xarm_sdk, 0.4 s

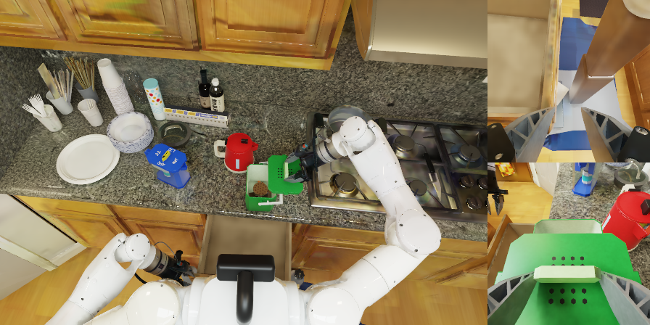R 469 -142 198, 0 66 -75, 100 -1 -1, 64. L 131 190 -30, -11 -55 -83, -99 7 9, 30. Camera -104 6 1113, 55 1 -83, 3 -100 1
right.set_servo_cartesian([469.5, -141.8, 198.0, -179.6, -41.0, 88.9])
right.set_gripper_position(696)
left.set_servo_cartesian([131.3, 189.8, -29.6, 173.9, -33.7, -90.8])
left.set_gripper_position(323)

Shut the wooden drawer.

right.set_servo_cartesian([469.7, -120.8, 195.2, -179.3, -40.5, 88.6])
right.set_gripper_position(246)
left.set_servo_cartesian([124.4, 185.7, -38.1, 174.0, -33.7, -90.9])
left.set_gripper_position(0)
